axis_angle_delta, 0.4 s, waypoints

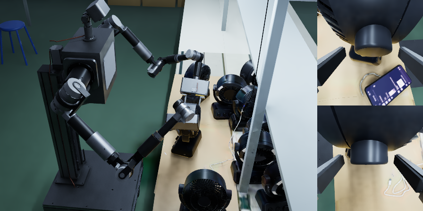R 495 -177 179, 12 46 -88, 99 -10 9, 66. L 518 39 179, -10 -65 -76, -99 10 5, 68. Camera 501 -1561 1284, -8 82 -56, 99 10 0

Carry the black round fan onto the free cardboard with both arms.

right position: 0.0 0.2 -0.8; rotation: 0.10 -0.23 0.97 0.1; gripper: 6.6
left position: 0.0 -0.3 -0.8; rotation: -0.48 0.31 -0.82 0.2; gripper: 6.6
